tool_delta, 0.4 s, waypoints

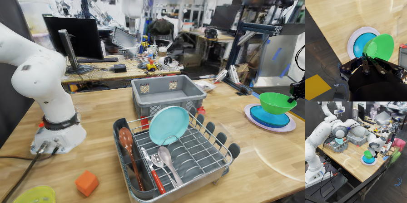R 737 416 647, -30 95 -1, -95 -30 10, 4. Camera 545, 1 56 83, 100 -2 0

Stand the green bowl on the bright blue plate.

R500501503500500500497
